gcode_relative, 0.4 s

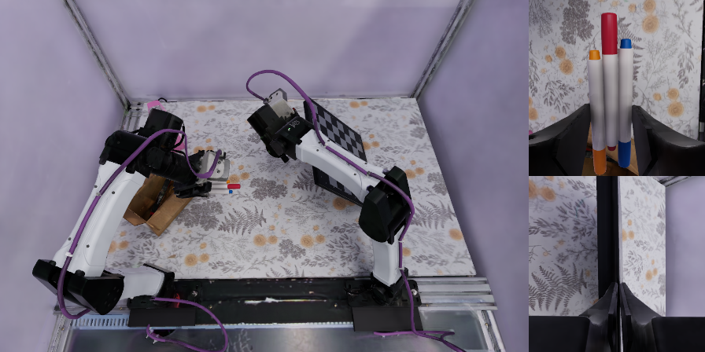R 402 -108 238, 78 -42 -46, 2 -73 68, 4. L 208 161 278, 10 -63 -77, -99 4 -17, 37. Camera -169 14 958, 51 1 -86, 0 -100 -1

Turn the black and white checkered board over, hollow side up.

T1 G91 G1 X-17.1 Y31.2 Z42.5 A14.1 B-2.1 C-0.7 S0.0
T2 G91 G1 X0.0 Y0.0 Z0.0 A0.0 B0.0 C0.0 S34.3
